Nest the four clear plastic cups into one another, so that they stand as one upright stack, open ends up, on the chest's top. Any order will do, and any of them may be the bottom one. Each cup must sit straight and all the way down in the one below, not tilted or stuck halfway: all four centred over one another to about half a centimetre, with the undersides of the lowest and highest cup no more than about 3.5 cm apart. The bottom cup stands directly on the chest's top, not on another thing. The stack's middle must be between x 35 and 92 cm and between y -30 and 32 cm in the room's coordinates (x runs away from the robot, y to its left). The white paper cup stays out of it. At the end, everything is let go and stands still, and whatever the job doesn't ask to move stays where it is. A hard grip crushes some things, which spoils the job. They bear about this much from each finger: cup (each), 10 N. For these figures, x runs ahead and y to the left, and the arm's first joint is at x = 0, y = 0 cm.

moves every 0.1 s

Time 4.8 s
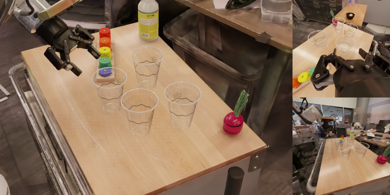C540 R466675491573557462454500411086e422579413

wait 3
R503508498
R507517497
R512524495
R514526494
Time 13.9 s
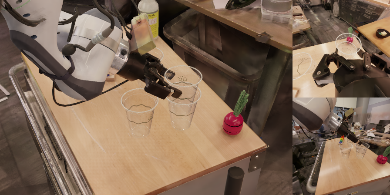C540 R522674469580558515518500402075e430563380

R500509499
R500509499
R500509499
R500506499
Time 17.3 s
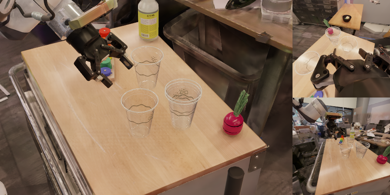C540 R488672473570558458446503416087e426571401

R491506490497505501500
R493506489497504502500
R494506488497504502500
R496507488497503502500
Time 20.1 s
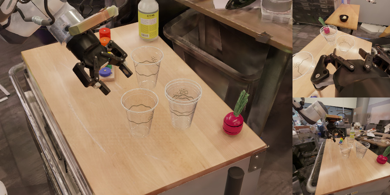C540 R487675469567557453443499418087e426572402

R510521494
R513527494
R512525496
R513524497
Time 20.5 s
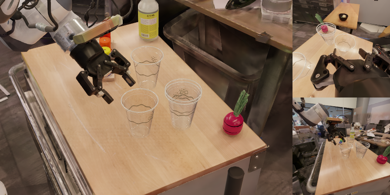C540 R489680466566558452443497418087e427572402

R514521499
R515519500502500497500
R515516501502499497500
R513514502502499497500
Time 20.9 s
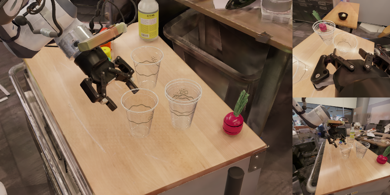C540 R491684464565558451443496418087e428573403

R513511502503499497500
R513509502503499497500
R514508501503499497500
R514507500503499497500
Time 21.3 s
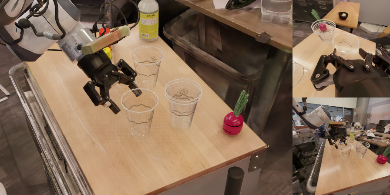C540 R493685463565558452443496418087e429573403

R512506502502499497500
R510505503502499497500
R507504504502499497500
R507504505503499497500
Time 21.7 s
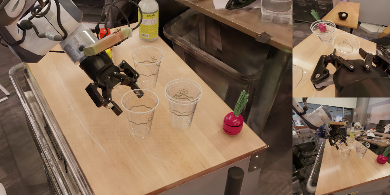C540 R494686462565558451442496418087e429573403

R506504505503499497500
R506504505503499497500
R505504504502499497500
R503504503
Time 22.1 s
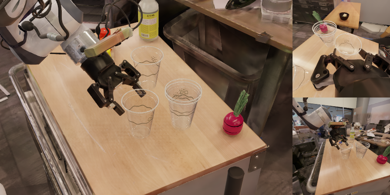C540 R495686463567558453443499418087e430573403

R501504502
R500503502
hold
hold
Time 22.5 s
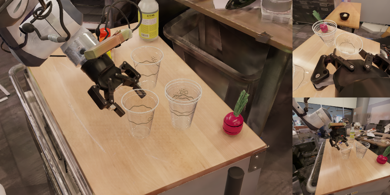C540 R495687463568557454443500418087e430574404

hold
hold
hold
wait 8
R500500499499500500487
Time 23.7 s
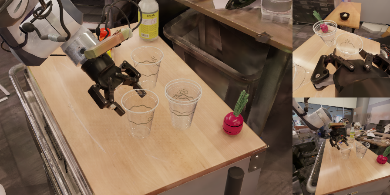C540 R496687464568557454443500418085e430574404

R500499499499500500487
R500499499499500500490
hold
R500489499
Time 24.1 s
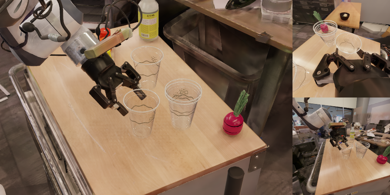C540 R496687464568557454443500418074e430574403

R500479499
R501459500
R502442500
R506429500
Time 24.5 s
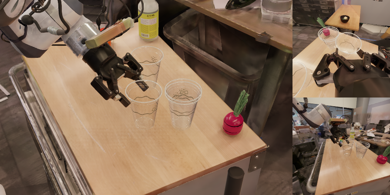C540 R498678465569556453444501417074e429572401

R509423500
R515430500500501503500
R520438501500501504500
R525454502500501504500
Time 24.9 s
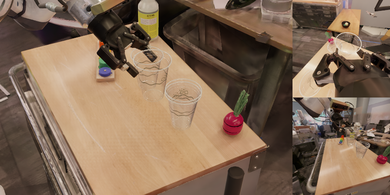C540 R504657467570555454444502417074e428568395

R528465504500501504500
R531476506500501503500
R531483507499501503500
R524490507
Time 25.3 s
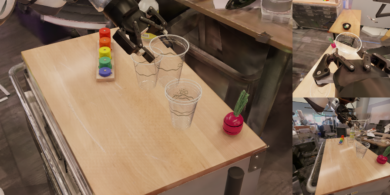C540 R513648468568557454443501418074e429568394

R522498509
R520503510
R519504510
R519504510
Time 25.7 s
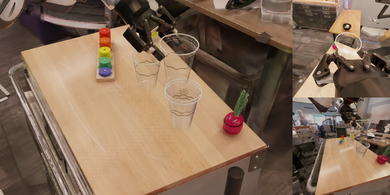C540 R518649469567557452442500418074e432570397

R515502509
R511503508
R508505507
R506506506
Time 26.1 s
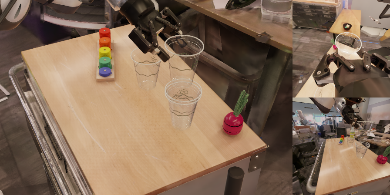C540 R521651470567557452442499419074e433571399

R506507506
R507508506
R506506505
R505503505
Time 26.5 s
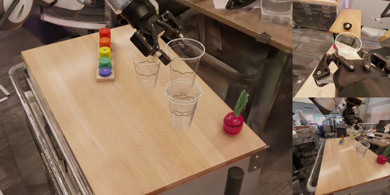C540 R521653470567557452442498418074e434572400

R504501505
R504499505
R504498505
R504499505
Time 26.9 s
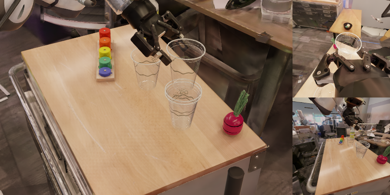C540 R522653471567557452443499418074e434572400

R503499503
R502499502
hold
hold
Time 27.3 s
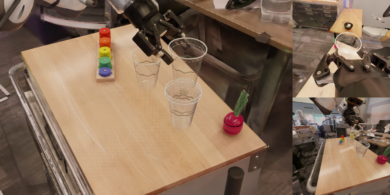C540 R523653471567558453443500418074e434572400

hold
hold
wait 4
R499509500
R499518500
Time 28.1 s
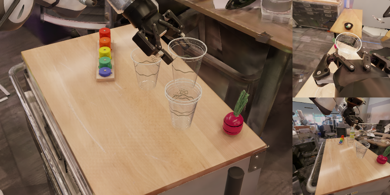C540 R523653471567557453444499417074e434573400

R499531500
R499538499
R499533498
R498530497
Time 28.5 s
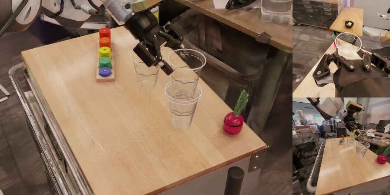C540 R523663472567558453444497417074e435575404

R498525496502501498500
R497522496503501498500
R497520496503502498500
R497516495503502498500
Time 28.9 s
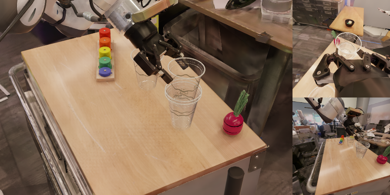C540 R523668472567558453444497417074e436577405

R497513495502502498500
R498512496502501498500
R498512496502501498500
R498512496502501498500
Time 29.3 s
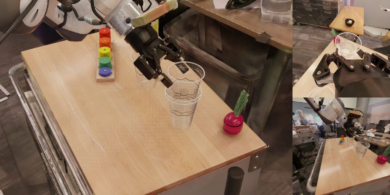C540 R523672472567557453444497417074e437578407

R497512495502501498500
R497509495503501498500
R497507495503501498500
R497504495503501498500
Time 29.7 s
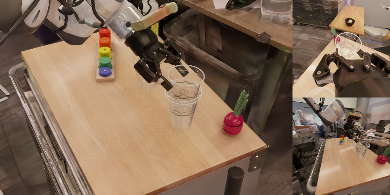C540 R523674472567557453444497417074e437578407

R497503495502502499500
R497503495502502499513
R497503495502502499513
R497503496502501499510
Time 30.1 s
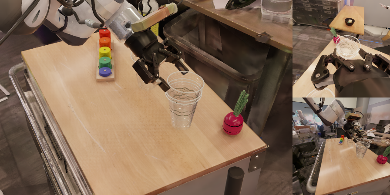C540 R523674472567557453444498417086e437578407

R497502497
R498500498
R499498498
R499497499
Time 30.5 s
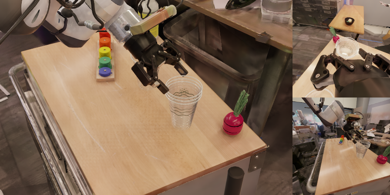C540 R522675471567557453443499418087e437578407

R499497499
R499497499
hold
hold
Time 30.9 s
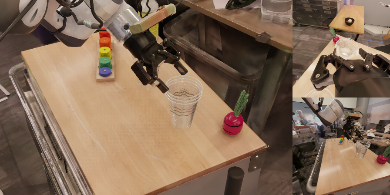C540 R522674471567557453443500418087e437577406

hold
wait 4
R489500509
R477499517
R469492525
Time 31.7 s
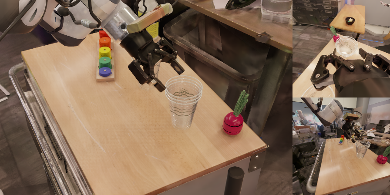C540 R519675473568558455445500416087e436577407

R466486529499500500500
R468483533499500500500
R470485535
R472490537499501501500
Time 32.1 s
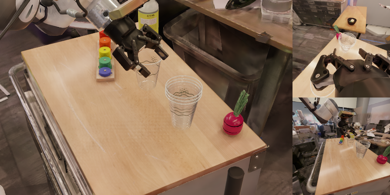C540 R510669483571557458448502414087e433578408

R474495539
R474499540498501502500
R474502542497500503500
R474503543497500503500
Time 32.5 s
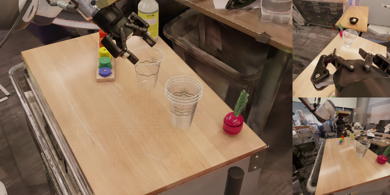C540 R502667494573556461451504413087e430581413

R474504543497500503500
R474505543497500503500
R474506544496500504500
R475508543496500504500
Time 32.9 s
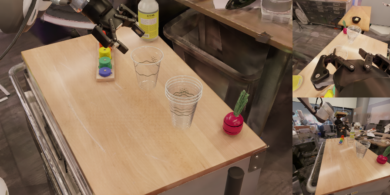C540 R495666506574556464454504411087e428587420

R477510541496500504500
R482510533497501503500
R486513527497501503500
R489514523497502503500
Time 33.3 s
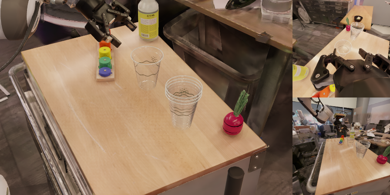C540 R490668515575556465456504410087e427595426

R491513519496502504500
R493511514496502503500
R495511508497502503500
R498511504497502503500
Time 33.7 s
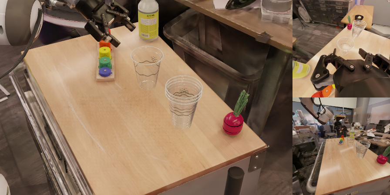C540 R489671519575556465456503410087e426600429

R499511500497502503500
R501511499497502503500
R502512499497502503500
R503513498498502503500
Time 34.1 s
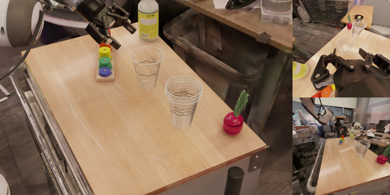C540 R490673518575556464456502410087e427600429

R502511499498502503500
R501509500498501503500
R499507501499501503500
R499506502499501503500
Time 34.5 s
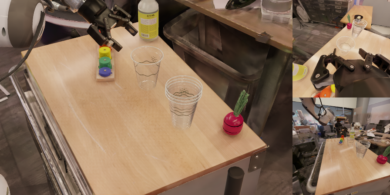C540 R491674518575556464455502411087e427601430

R498506502499501503500
R498506502499501503500
R499505502
R499504503
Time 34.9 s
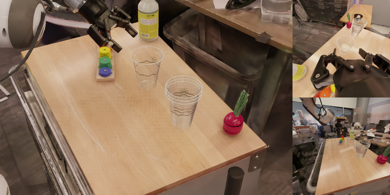C540 R491675517573557463454500411087e427602430

R499502503
R499501502
hold
hold
